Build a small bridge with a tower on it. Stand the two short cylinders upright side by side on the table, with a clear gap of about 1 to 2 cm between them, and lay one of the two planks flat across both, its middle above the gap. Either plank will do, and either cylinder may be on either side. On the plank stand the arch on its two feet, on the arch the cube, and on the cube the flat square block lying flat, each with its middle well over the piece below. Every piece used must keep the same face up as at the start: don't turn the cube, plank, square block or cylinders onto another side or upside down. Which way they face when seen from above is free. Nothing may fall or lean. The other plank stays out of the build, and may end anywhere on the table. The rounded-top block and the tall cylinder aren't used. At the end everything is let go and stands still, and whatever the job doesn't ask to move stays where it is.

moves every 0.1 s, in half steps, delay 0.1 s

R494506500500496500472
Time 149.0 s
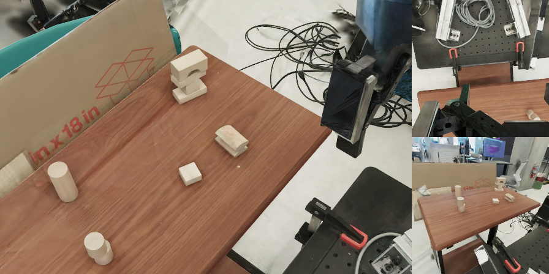C552 R537599325507599491431498428088e622531252

R487512501500494500472
R470528504499484502475
R452540507501476504485
R429562509500464506500
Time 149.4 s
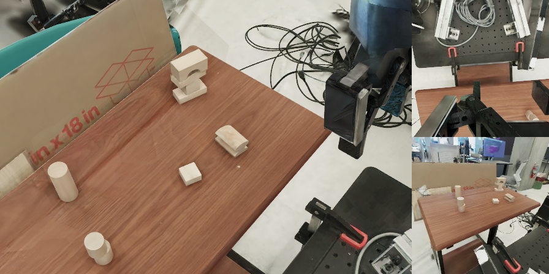C552 R536601325507599491433498426062e622530253

R412578510500456506500
R390600512498444506500
R375614514498436506500
R362626516498430506500
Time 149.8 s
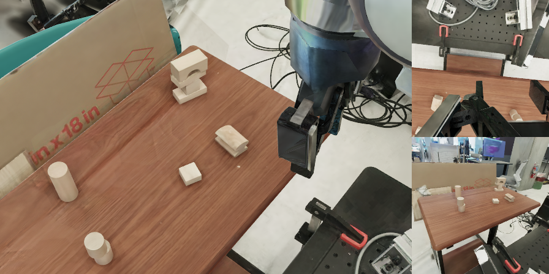C552 R523612327505600494451497413059e616526261

R356630517498428506500
R351632519499426504500
R348630521499426504500
R343628525501424504500
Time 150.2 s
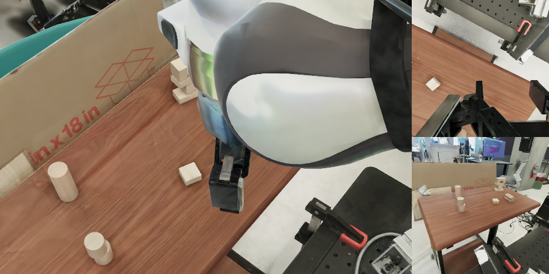C552 R501634328503600496489496401059e596521277

R340628527501424504500
R342628527501424502500
R342628529503426503500
R352618528503432503500
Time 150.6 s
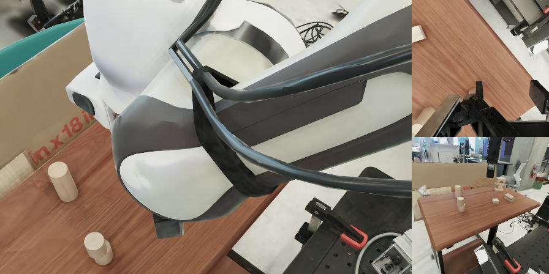C552 R481652331501600497526497403059e572524289

R365608528503438503500
R385588525503448503500
R402572524503456503500
R424548520504466501500
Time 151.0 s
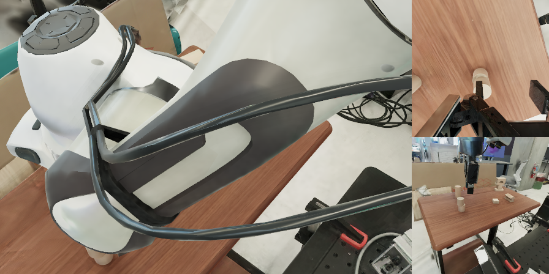C552 R465668333501600498551498414059e554532297

R443530517504474501500
R461514514503484503500
R472502511503490503500
R481496509503492503500
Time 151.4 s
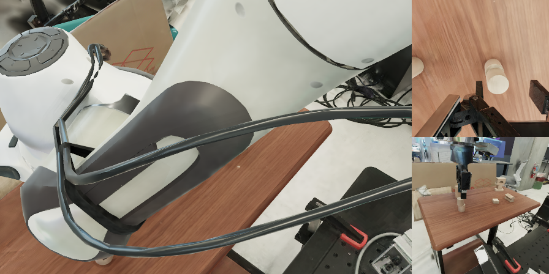C552 R460672334501600499557498418059e548536300

R486494506503494503500
R488496507502494501500
R488496505502494501500
R490498505
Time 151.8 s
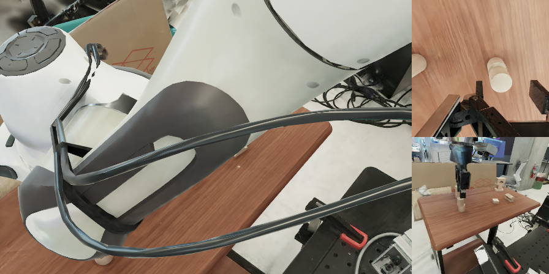C552 R459672334500600499559499419059e548536300

R493500502
hold
hold
hold
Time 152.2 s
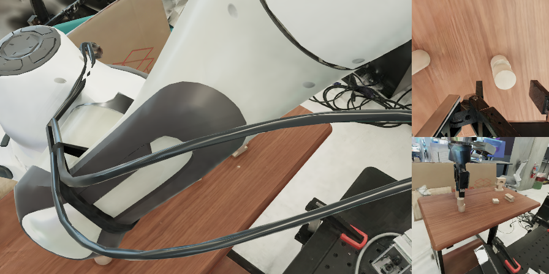C552 R458672335500600500560500420059e547537300

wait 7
R504514499
R505528497
R505546497
R502556499
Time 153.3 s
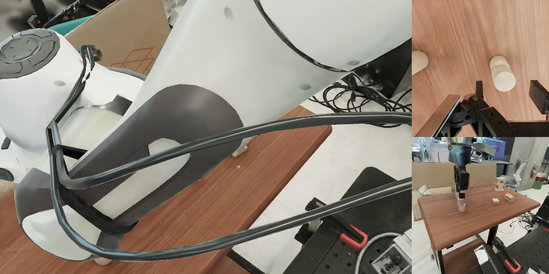C552 R458673334501600499560499420059e546538301

R500550500
R498540501
R495522503
R494510505503502505500
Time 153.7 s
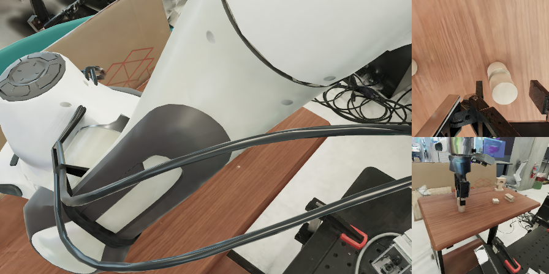C552 R459680334502600499561497421059e543540302

R494502507503502505500
R494502507503502505500
R494502505
R496502505
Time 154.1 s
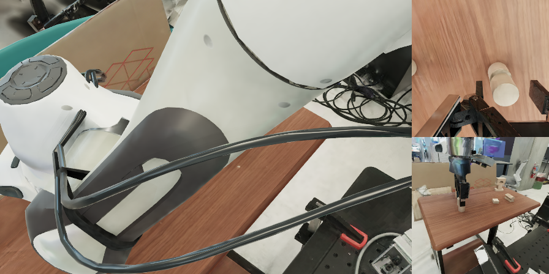C552 R459681334502600499561498421059e543540302

R499502504
R501504502
R504504501
R506502502
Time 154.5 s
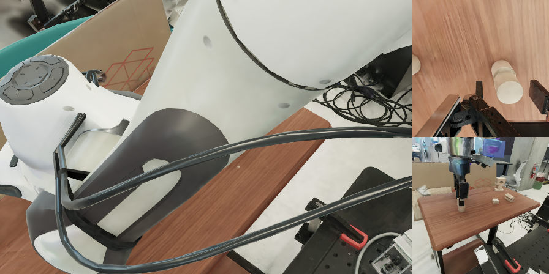C552 R458681334500600500561500421059e543541302

R504500501
hold
hold
hold
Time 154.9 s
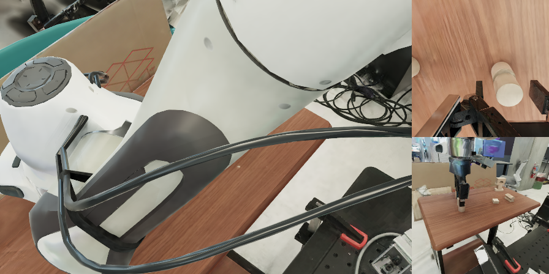C552 R458681334500600500560500420059e543541303

hold
R502498499500500500460
R502498499500500500460
R502500499500500500460
R501500498500500500460
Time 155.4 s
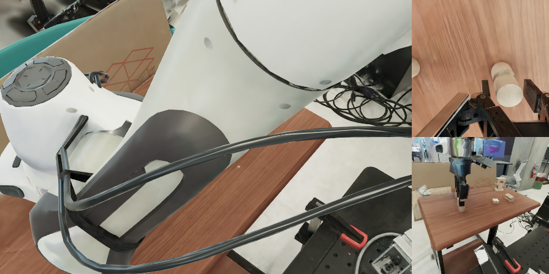C552 R458681334500600500560500420041e543541303

R500498500500500500464
R500498500500500500472
R500490500500500500472
R500480500500500500472
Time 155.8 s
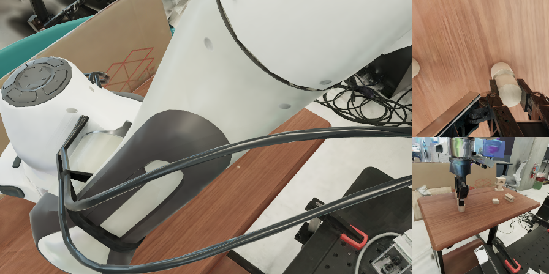C552 R458681334500600500560500420029e543541302

R505466504
R512452508
R534458518
R554468528
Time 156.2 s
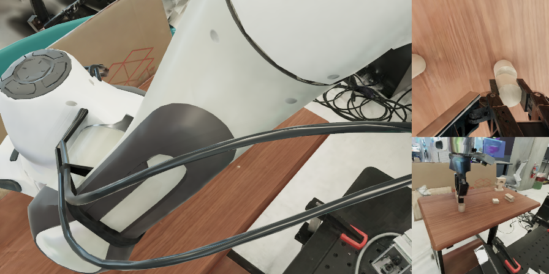C552 R458678336499600501560501420029e545539302

R563484533
R563498533
R546518520
R529536508
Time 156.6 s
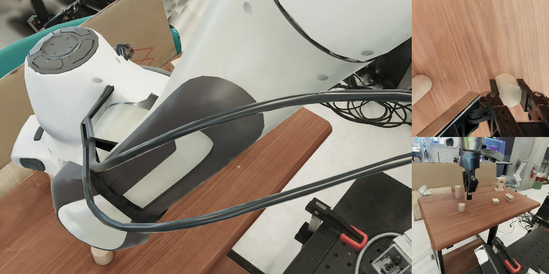C552 R465676341500600501558501419029e548537303

R513550499
R503562497
R496558499
R495550503
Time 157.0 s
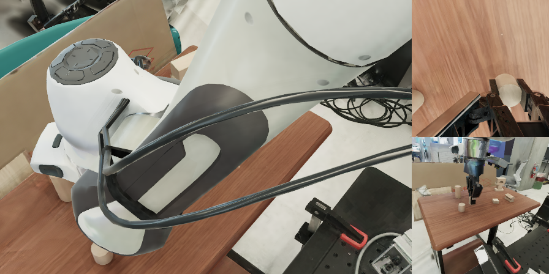C552 R469683341500600500558500419029e547538304

R493534504
R492522506
R490512507
R490506507
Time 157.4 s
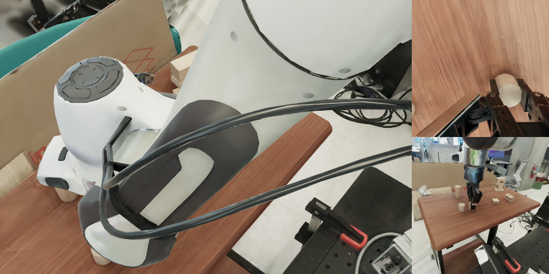C552 R469687341500600500558500419029e545540306

R490506507
R490506507
R490506507
R491506508
R494506507
R497504503
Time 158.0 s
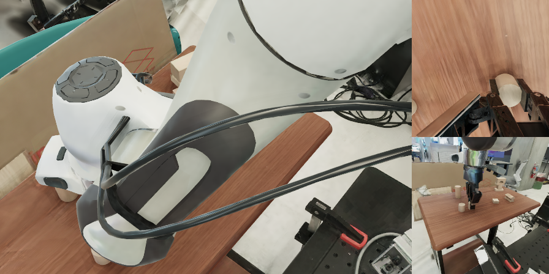C552 R468687341500600500560500420029e544541306

hold
hold
hold
hold
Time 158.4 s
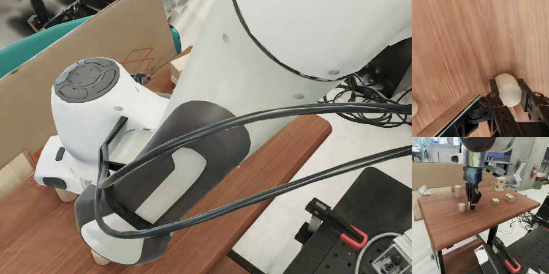C552 R468688342500600500560500420029e544542306

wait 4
R501498496
R501498496
R501500496500500500532
R501502496500500500532
R501502496500500500531
R501502496500500500522
